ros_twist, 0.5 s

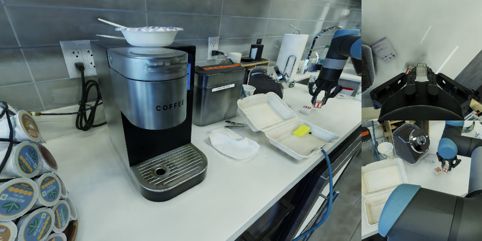R 640 -360 63, -1 1 -100, -83 -55 1, 28. Camera 361 625 377, 72 -50 -48, -56 -83 2

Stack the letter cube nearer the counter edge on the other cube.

twist: {linear: {x: 0.027, y: 0.054, z: -0.006}, angular: {x: 0.00, y: 0.00, z: -0.66}}
gripper: {position: 0.000}
